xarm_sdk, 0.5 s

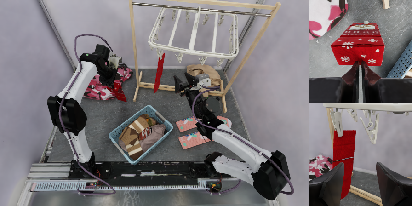R 314 -134 374, 86 33 38, 35 -94 1, 49. L 403 211 203, 39 -20 -90, -39 -92 4, 3. Camera -193 1 891, 57 -2 -82, -1 -100 2
right.set_servo_cartesian([313.6, -133.7, 374.1, 1.2, -67.6, -160.5])
right.set_gripper_position(485)
left.set_servo_cartesian([403.4, 211.4, 202.8, 177.8, -26.1, -21.8])
left.set_gripper_position(28)

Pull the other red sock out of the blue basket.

right.set_servo_cartesian([313.6, -133.6, 373.9, 1.2, -67.7, -160.5])
right.set_gripper_position(498)
left.set_servo_cartesian([408.8, 210.2, 214.6, 178.4, -28.9, -22.3])
left.set_gripper_position(0)
